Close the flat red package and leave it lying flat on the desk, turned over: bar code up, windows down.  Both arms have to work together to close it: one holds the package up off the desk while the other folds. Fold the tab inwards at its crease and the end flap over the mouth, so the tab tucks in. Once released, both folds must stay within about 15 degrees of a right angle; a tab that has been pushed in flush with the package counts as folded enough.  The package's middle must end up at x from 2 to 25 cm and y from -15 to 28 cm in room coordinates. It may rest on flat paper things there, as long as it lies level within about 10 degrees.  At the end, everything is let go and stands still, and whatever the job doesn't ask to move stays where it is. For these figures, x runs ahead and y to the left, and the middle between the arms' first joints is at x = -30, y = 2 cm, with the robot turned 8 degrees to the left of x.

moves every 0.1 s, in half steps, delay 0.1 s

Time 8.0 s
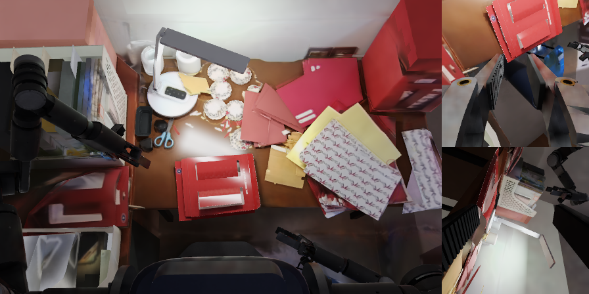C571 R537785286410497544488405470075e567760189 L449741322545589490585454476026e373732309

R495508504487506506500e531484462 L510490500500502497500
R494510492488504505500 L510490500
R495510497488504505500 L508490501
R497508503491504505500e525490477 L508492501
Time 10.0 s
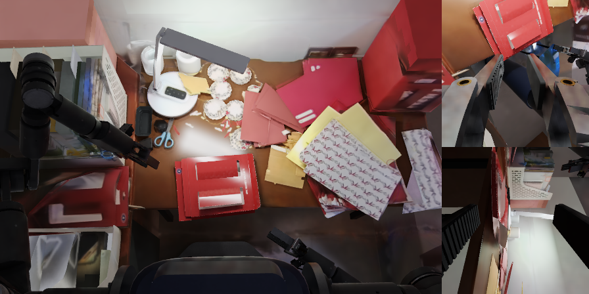C571 R533790287416500555501400500075e580752174 L455738321547588489584452474026e378731311

L501494502
R504502502 L501494502
R504502502
hold
hold
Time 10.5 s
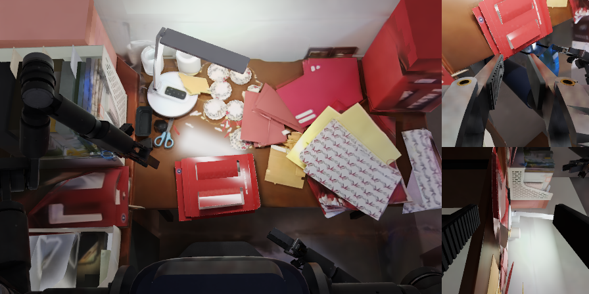C571 R533790287416500555501400501075e581752173 L455738321547587489583451474026e378731311

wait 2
R491508505502502499480
R482516507502500499480
R479516509498500501487
R480516511
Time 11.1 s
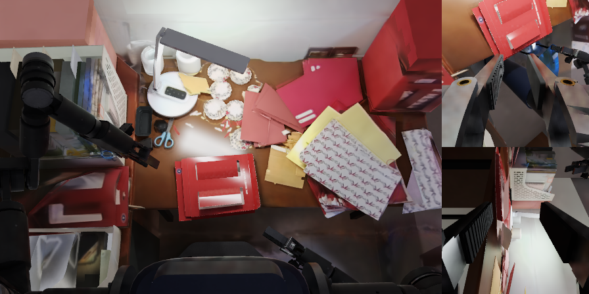C571 R531792287416500555500400500052e580752174 L455738321548587489583451474026e378731311

R479516509e515508506
R479516509e519508505
R481516505
R479514509
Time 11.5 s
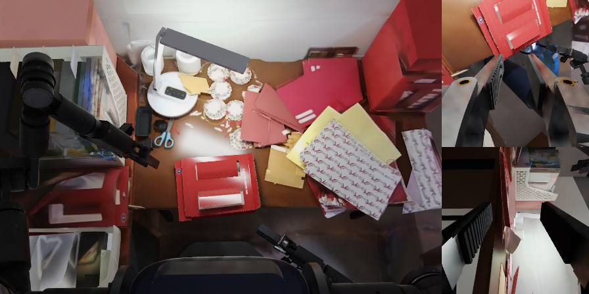C571 R527796289417500555500400501053e581753176 L455738321548587489583451474026e378731311

R478512511
R477510513e508510509
R477512513e513510510
R476512509
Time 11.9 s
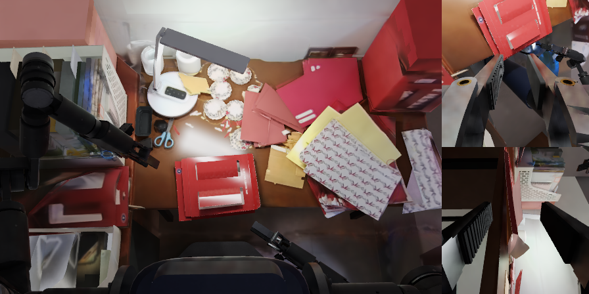C571 R523799292417500555500400501053e580755178 L455738321548587489583451474026e378731311

R478512511
R479508512
R480502514
R482500512e514508507
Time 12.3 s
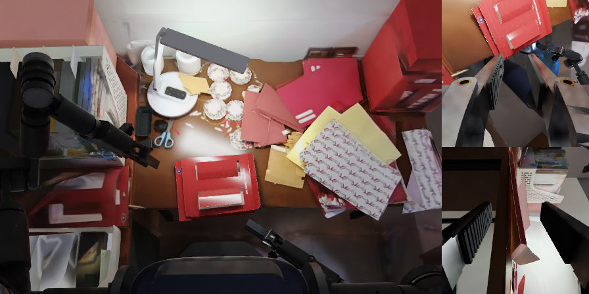C571 R518801294416500555500400501053e580756180 L455738321548587489583451474026e378731311

R483500511e518508506
R484502505
R485502507
R488500507
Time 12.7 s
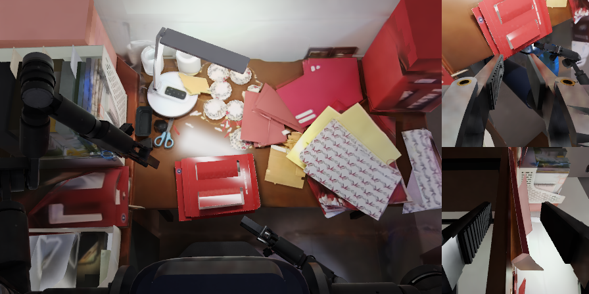C571 R515801296417500555500400501053e581758181 L455738321548587489583451474026e378731311

R491500508e512506505
R491500508e517506505
R490500503
R491500505
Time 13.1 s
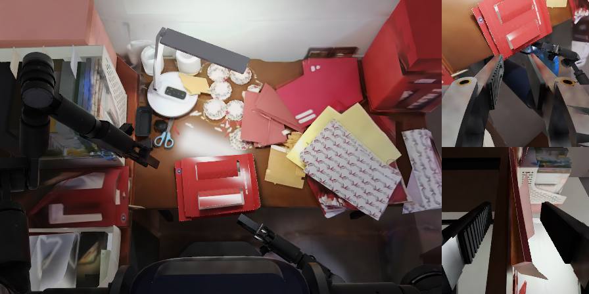C571 R513801297417500555501400501053e582758182 L455738321548587489583451474026e378731311

R493500504
R494500505
R494502505e512506505
R494500505e517506505
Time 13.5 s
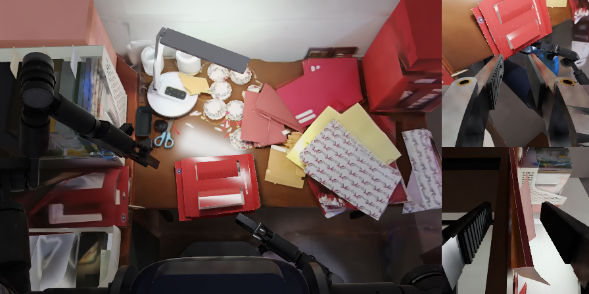C571 R511802298417500555500400501053e582759183 L455738321548587489583451474026e378731311

R494500499
R496500501
R497500503
R495500504
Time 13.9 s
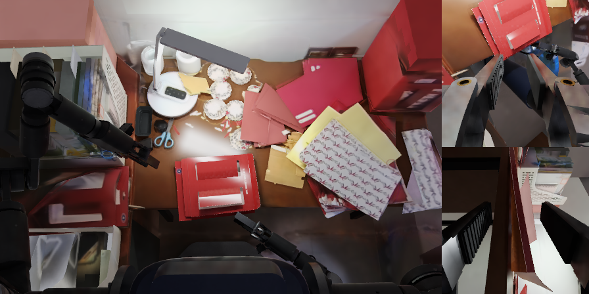C571 R510802299417500555501400501053e583759183 L455738321548587489583451474026e378731311

R495500504
R495500504
R496500501e514504504
R496500501e515504503
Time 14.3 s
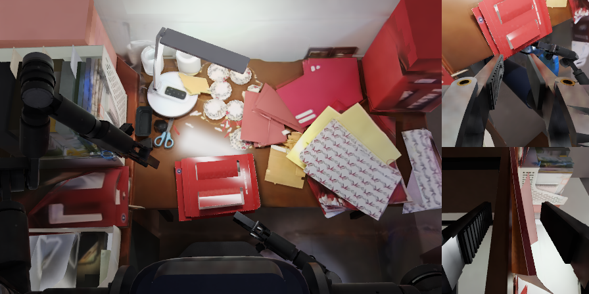C571 R509802300417500555501400501053e583760183 L455738321548587489583451474026e378731311

R494500499
R495500504
R495500504
hold
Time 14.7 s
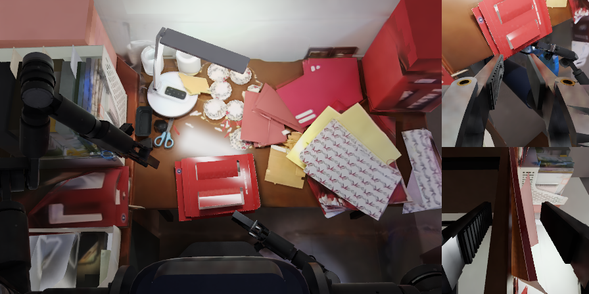C571 R509802300417500555501400501053e585760184 L455738321548587489583451474026e378731311

hold
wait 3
R500500500500500500460
R500500500500500500460
R500500500500500500460
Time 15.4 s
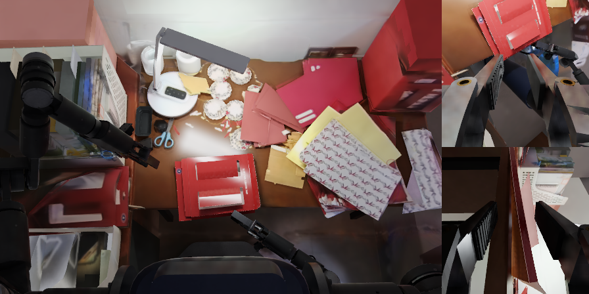C571 R508802300417500555501400501032e585760184 L455738321548587489583451474026e378731311

R500500500500500500479
R500500500500500500489
R500500500500500500489
R500500500500500500489
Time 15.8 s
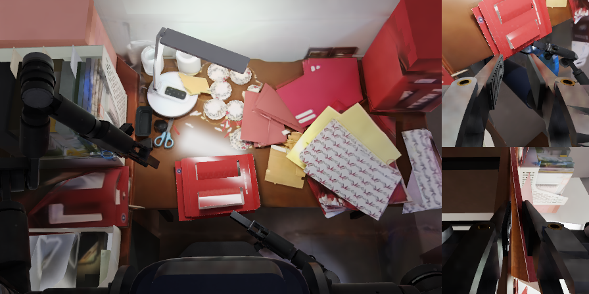C571 R508802300417500555501400501012e585760184 L455738321548587489583451474026e378731311

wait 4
R499500496
R498500491
R498502491500502500490
R496500493
R496500493500502500490
R499500493
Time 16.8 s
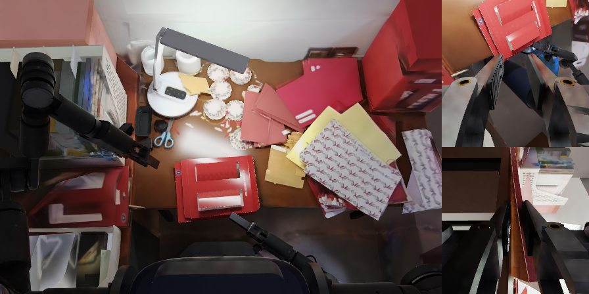C571 R508802299417500556500400501012e584759183 L455738321548587489583451474026e378731311

R499500493500502500490
R498500494
R498500494e513498494
R499500496500502500490e516498495
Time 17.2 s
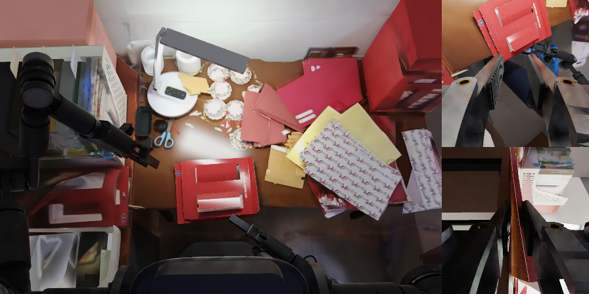C571 R507802298418500557500400500012e583758181 L455738321548587489583451474026e378731311

R498500494
R498500494
R498500494
R498500494500502500490
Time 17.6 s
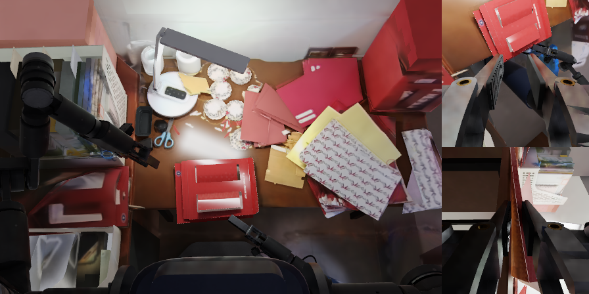C571 R507802297418500558500400500012e584757180 L455738321548587489583451474026e378731311

R501500494
R501500494
R498502494500502500490
R499502496
